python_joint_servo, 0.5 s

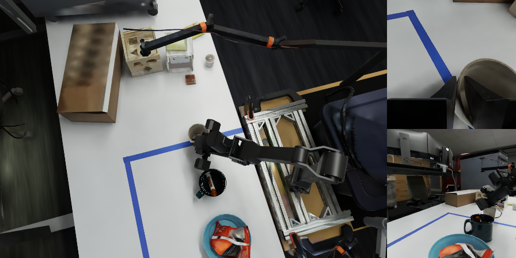R joints -35 95 43 13 2 -9, 344 -249 102, 61 -47 -64, -51 -85 14, 7. Camera 403 -43 1078, -7 -25 -96, -96 27 0
arm.servo_j([-0.609, 1.659, 0.744, 0.221, 0.041, -0.154])
arm.gripper.move(0.007)

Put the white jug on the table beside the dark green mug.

arm.servo_j([-0.608, 1.660, 0.742, 0.228, 0.047, -0.157])
arm.gripper.move(0.028)
